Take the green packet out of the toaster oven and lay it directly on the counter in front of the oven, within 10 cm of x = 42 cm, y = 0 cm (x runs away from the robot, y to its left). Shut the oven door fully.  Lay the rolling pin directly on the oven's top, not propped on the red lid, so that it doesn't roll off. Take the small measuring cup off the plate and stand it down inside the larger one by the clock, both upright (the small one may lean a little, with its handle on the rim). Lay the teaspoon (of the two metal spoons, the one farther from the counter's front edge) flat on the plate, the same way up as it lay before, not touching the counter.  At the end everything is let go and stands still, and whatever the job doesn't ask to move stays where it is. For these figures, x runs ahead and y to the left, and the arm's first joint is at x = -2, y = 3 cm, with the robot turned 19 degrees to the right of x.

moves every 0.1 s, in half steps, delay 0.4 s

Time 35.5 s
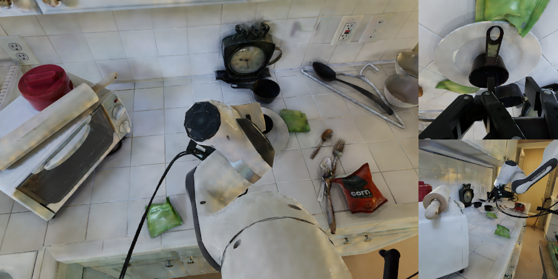C557 R527663361533579551419496558040e518569221

R511508498494504497500
R507508499
R503506500
R501504501
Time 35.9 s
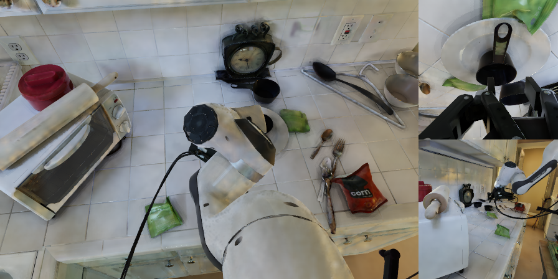C557 R529663361536578550421498561040e518569221

hold
hold
hold
hold
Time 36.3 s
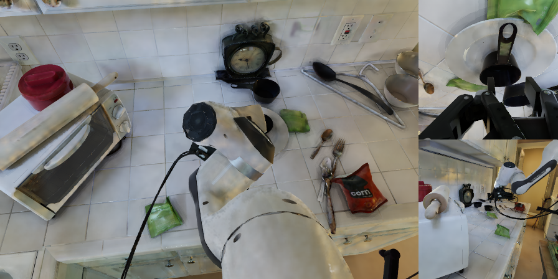C557 R530664361538579548421500562040e518569222

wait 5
R503520503
R507538507
R512564516
R516580526
R515578532503500500500
R511568533
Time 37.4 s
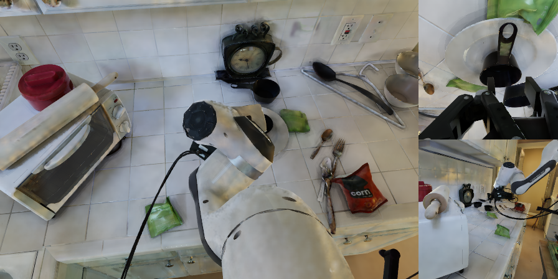C557 R530664361538579548422500562040e518569223

R508554533506498500500
R507544529507496502500
R505528523507496502500
R503516519506496500500
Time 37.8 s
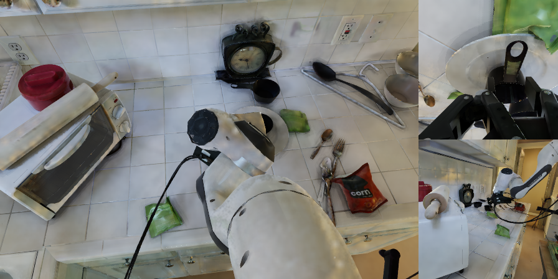C557 R532674362539580546422502563040e519570229

R502506514506496500500
R499500511506496500500
R498500510506496500500
R500502508506496500500
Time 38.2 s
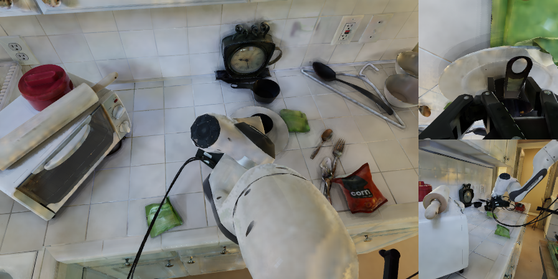C557 R533681364539580545423502564040e521572235

R500502506
R500504503
hold
hold
